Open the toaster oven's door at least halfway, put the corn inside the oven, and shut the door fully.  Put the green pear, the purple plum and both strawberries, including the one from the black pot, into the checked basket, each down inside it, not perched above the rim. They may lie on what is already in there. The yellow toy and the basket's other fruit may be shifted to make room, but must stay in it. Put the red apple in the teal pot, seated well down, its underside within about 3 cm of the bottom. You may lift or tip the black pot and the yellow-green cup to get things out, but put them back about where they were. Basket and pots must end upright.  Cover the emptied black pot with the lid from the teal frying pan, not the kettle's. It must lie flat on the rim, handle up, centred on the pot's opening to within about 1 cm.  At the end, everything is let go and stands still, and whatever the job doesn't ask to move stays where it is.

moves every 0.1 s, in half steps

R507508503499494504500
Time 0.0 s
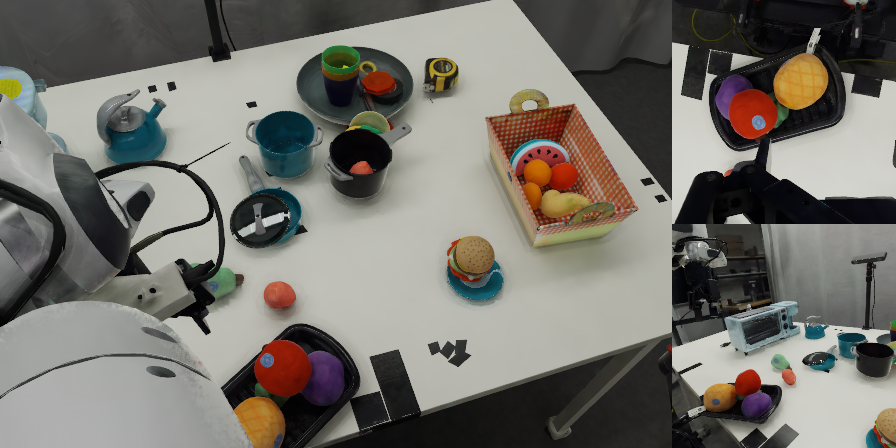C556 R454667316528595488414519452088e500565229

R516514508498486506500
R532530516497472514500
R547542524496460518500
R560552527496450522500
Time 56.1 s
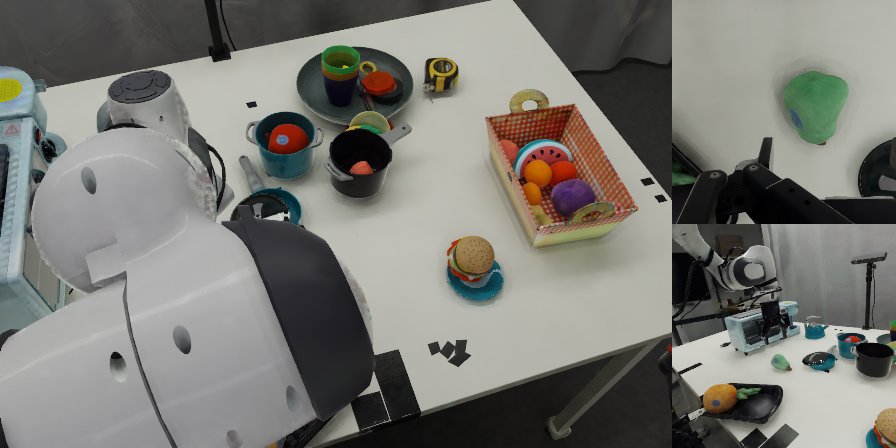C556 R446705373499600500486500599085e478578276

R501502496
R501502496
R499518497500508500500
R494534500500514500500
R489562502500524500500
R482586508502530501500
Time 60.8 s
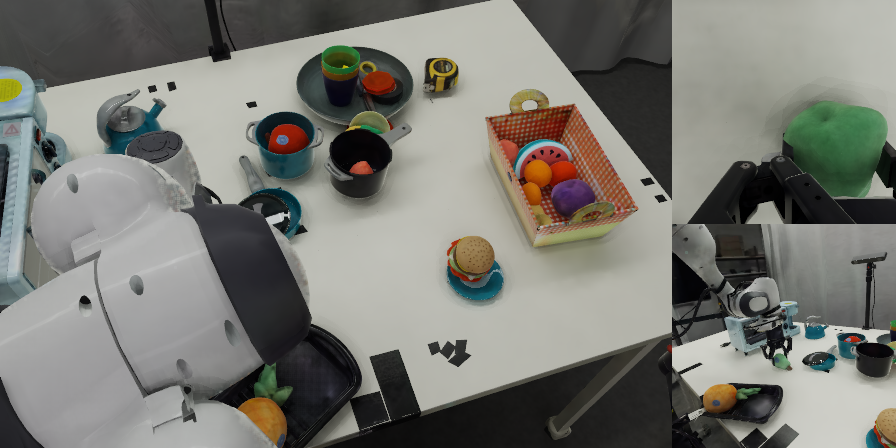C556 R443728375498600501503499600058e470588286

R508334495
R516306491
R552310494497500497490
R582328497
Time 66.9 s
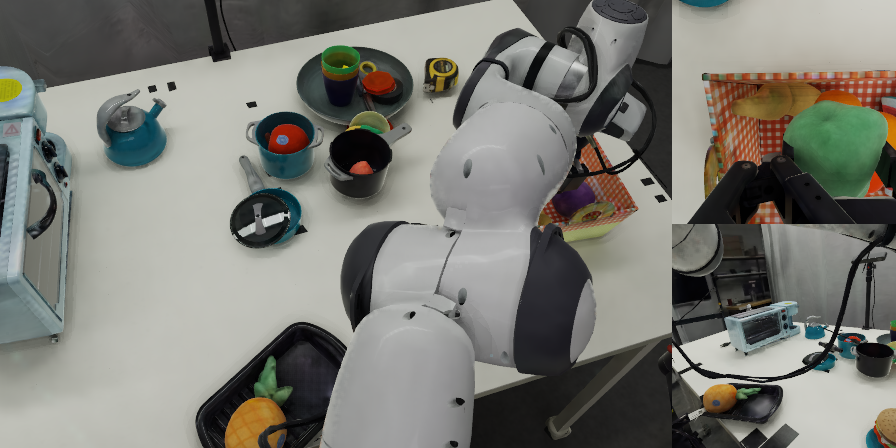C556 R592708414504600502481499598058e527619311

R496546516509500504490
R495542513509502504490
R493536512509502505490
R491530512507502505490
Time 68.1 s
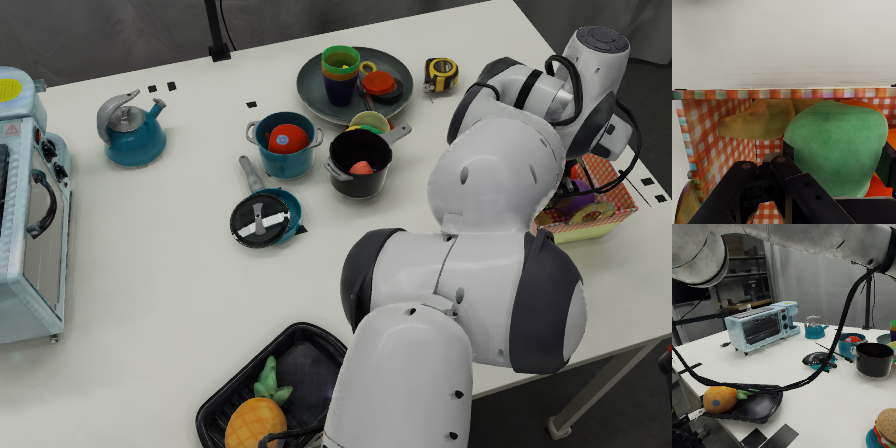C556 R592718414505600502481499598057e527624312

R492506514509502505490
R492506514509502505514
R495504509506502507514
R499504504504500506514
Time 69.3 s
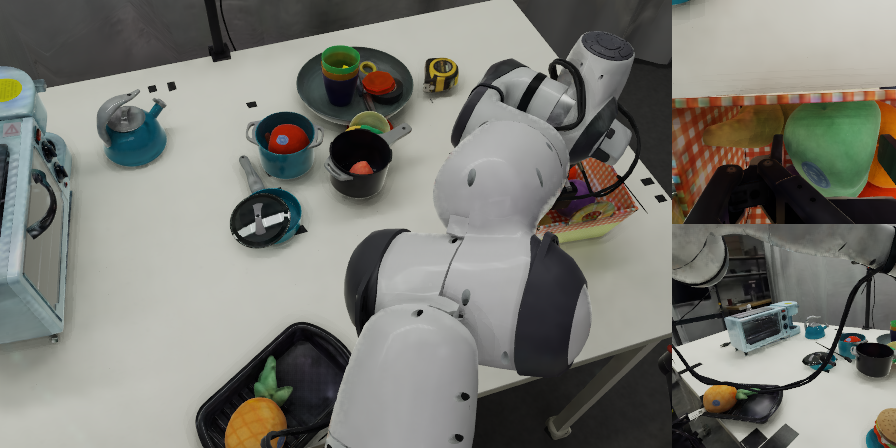C556 R591719416502600506482495598071e528624312

hold
R498496499
R498496499
R498496499
R498496499
R498496499
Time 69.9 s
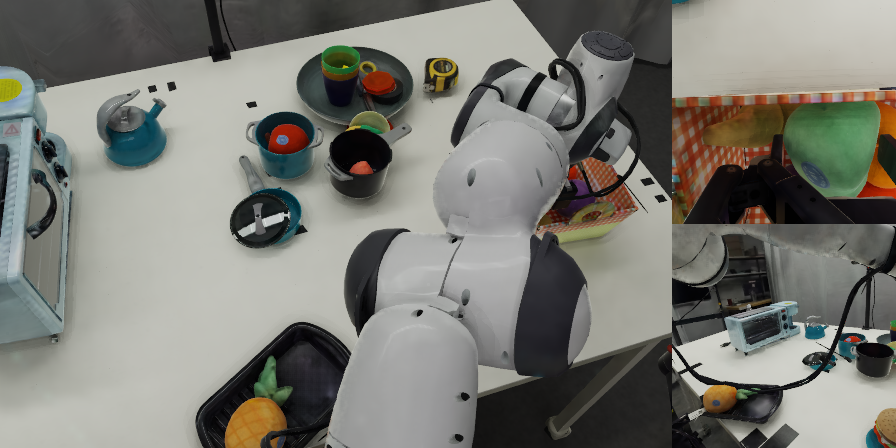C556 R591719416502600506481495598071e528624312

hold
hold
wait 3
R503482499
R503464499
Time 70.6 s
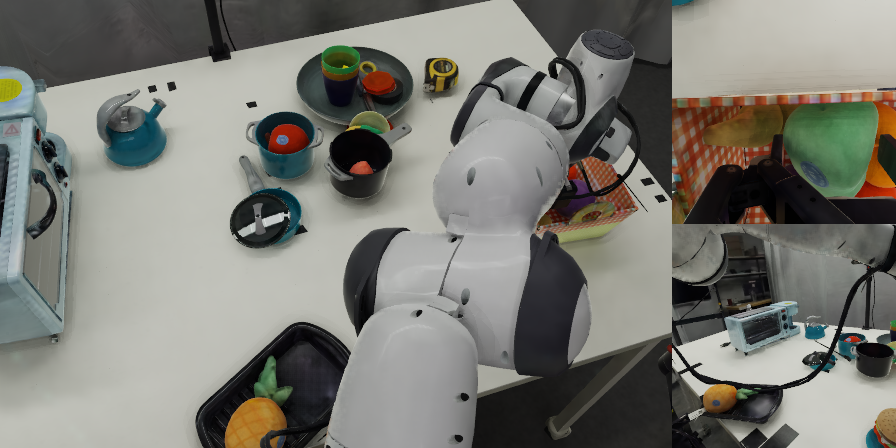C556 R591718416502600506481494598071e528623312

R501420498
R498386495498498499500
R464370493504484500496
R434368494510472497500
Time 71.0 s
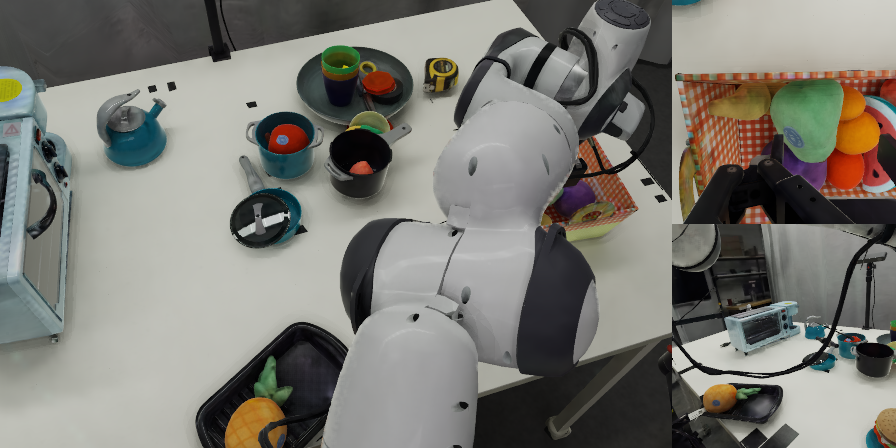C556 R590703418502599510478491597069e526615310

R393414490515456493489
R366456488521446489493
R348498483525440486488
R343518479526438482494
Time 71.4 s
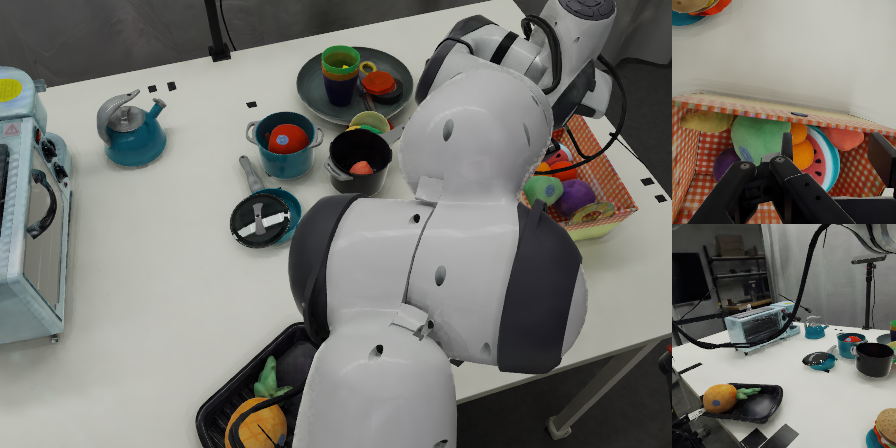C556 R571695421503597523453481586056e516599303

R346522476527438478488
R350516478528438476493
R356508480529438475488
R360502486530440473493
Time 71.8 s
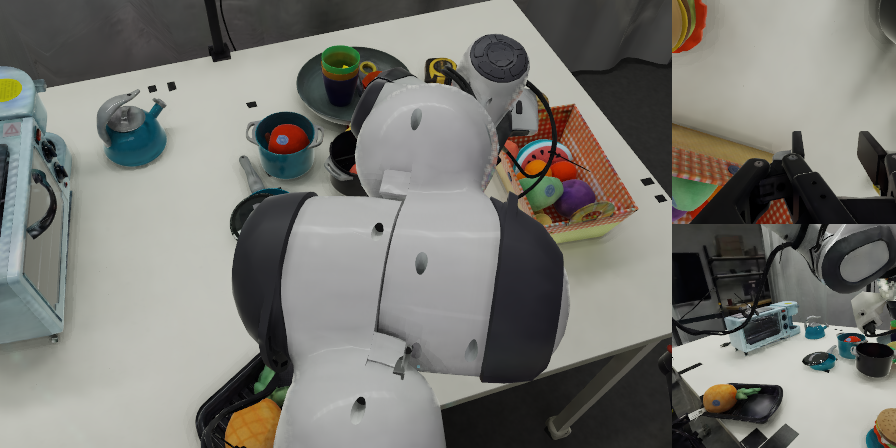C556 R547699420504592539426477563042e509590297

R373500491528446472490
R384498495526450471495
R404496500523458474493
R419496504519466477500
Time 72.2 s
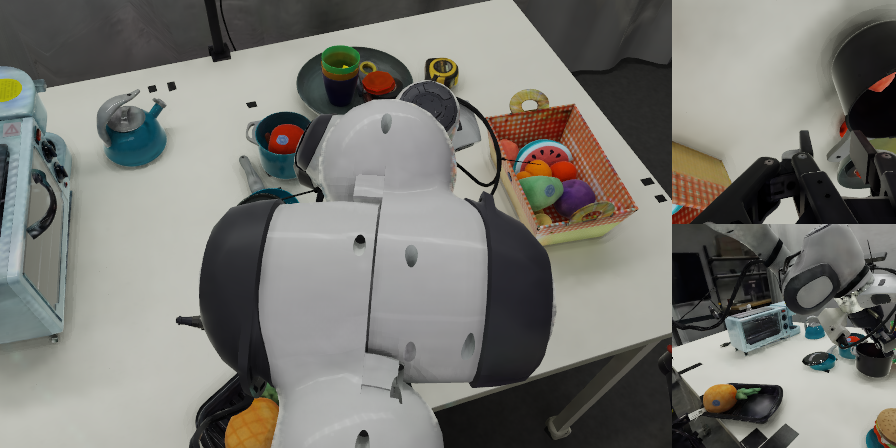C556 R528701419505586551410481540032e506586293

R444494507515474482495
R460492510514480486500
R481488512510486491500
R494486515507492494500
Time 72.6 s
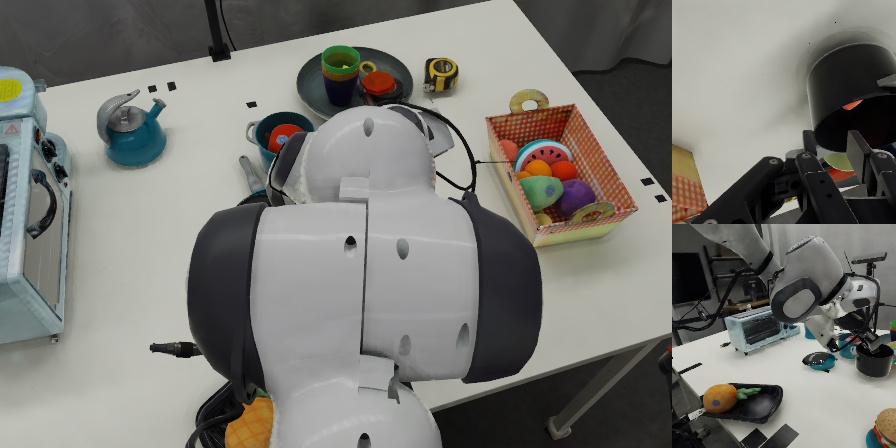C556 R521702418506583556406486531030e504586293

R505486515503496497500
R509484516
R509486516
R509486516
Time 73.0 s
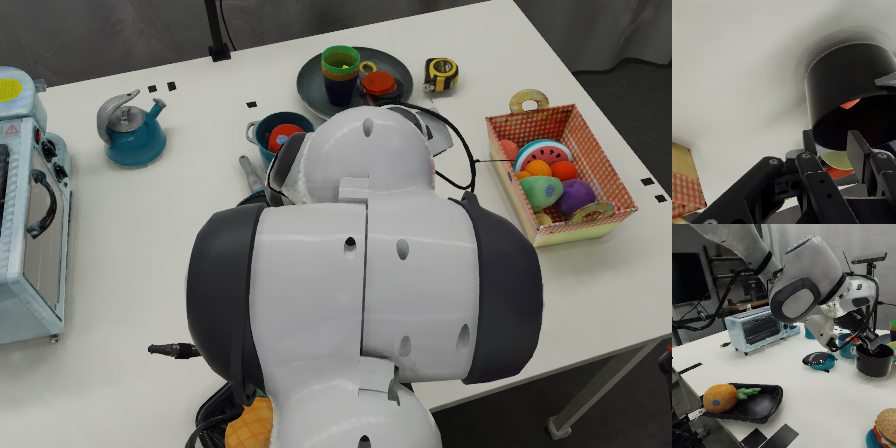C556 R521701418506582556406486530030e504586293

R509490516
R505494515
R501498513
R498500510
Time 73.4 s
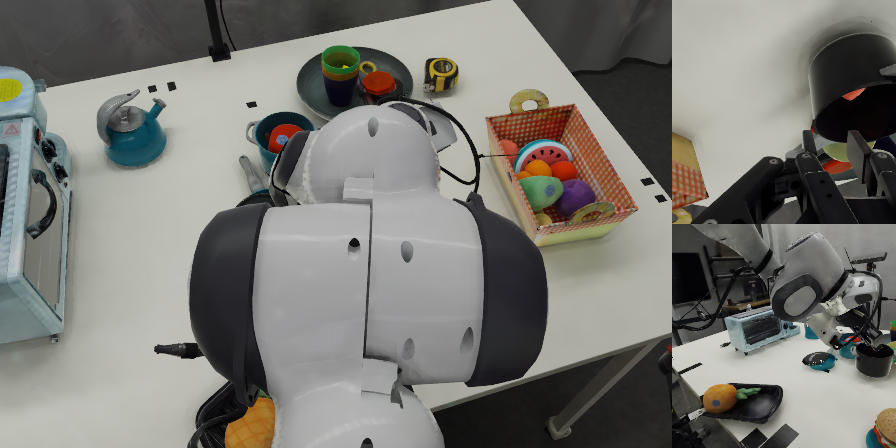C556 R522699419506582557405487529030e504586293

R496504509
R495506507
R496508505
R499508504
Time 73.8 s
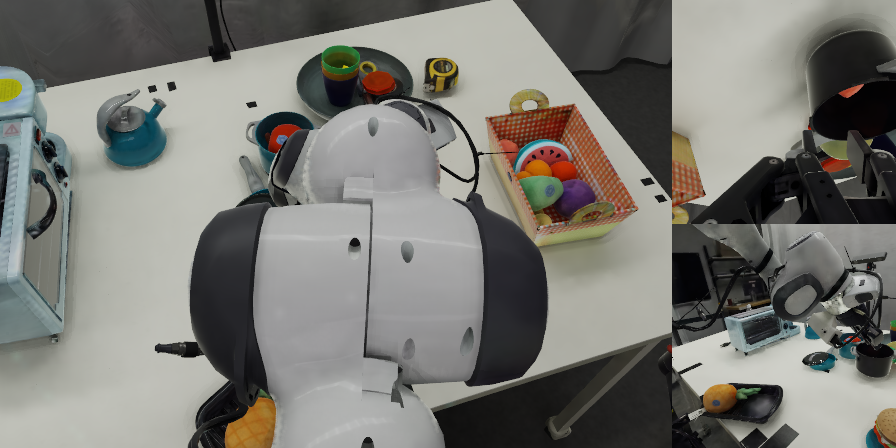C556 R522699420506582557405487529030e505586293

R501508503
R501506503
hold
hold
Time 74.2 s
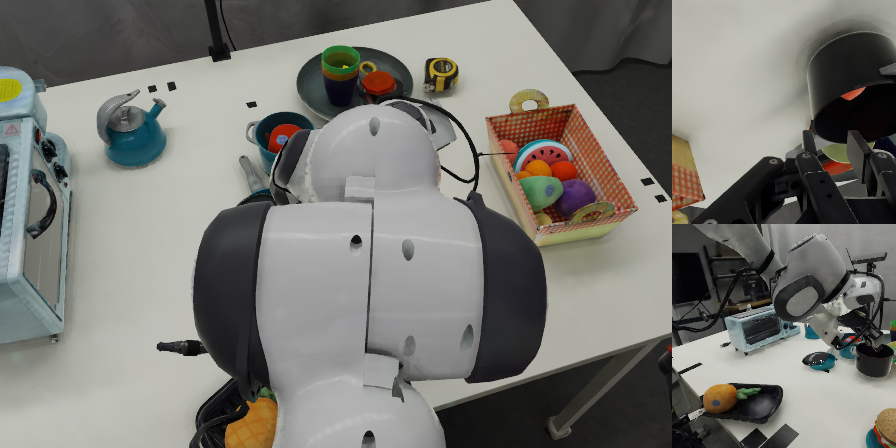C556 R522700420506582557405487529030e505586293

hold
hold
hold
hold
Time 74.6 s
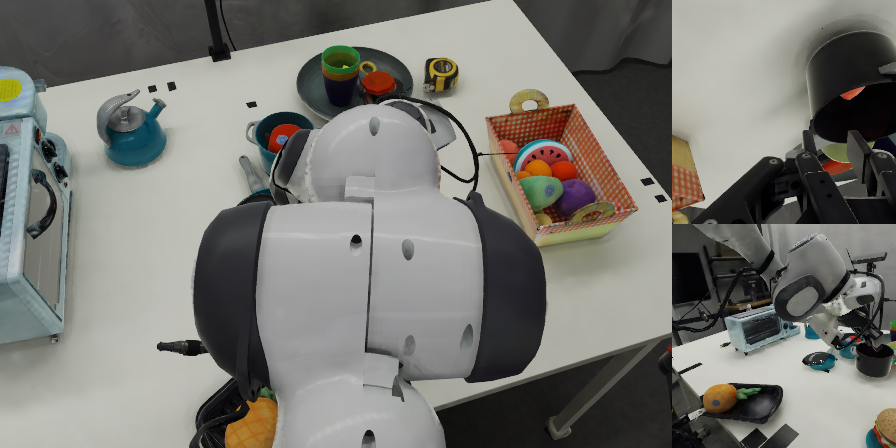C556 R522700420506582557405486529030e505587294

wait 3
R502510507
R503522516
R506540530
R508554541
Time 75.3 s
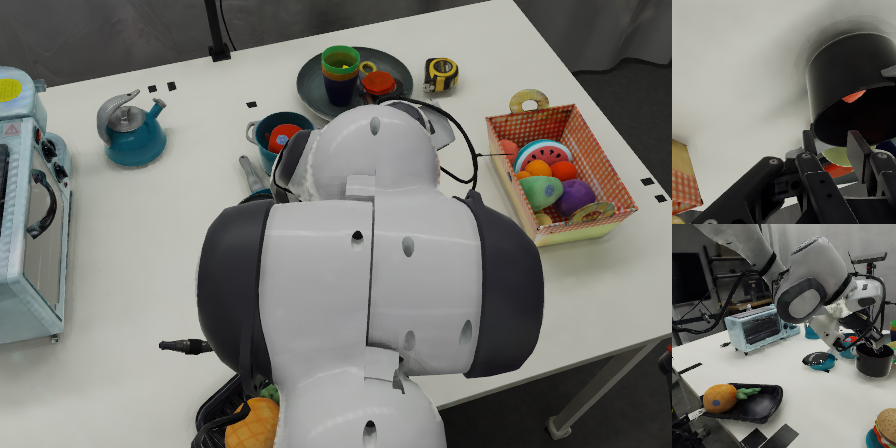C556 R522703421505582557405486529030e505588295

R509548538
R509548540
R507542539
R506532536
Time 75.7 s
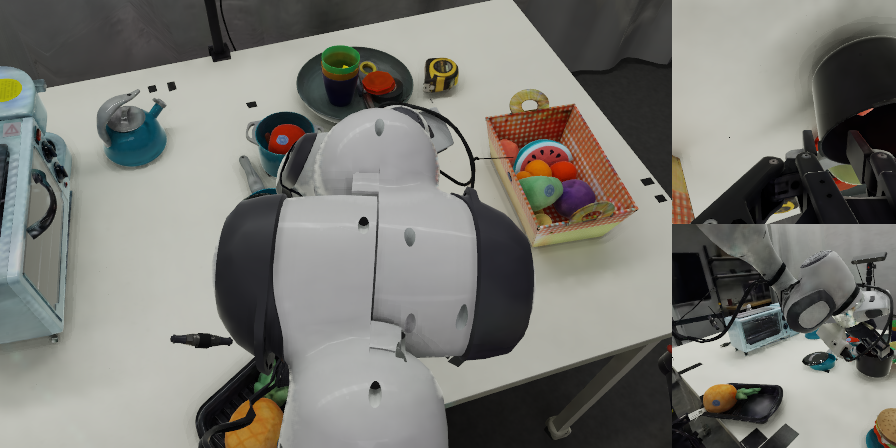C556 R523710425505583556405486529030e506594300

R504528534
R503524531
R505522527
R503520525
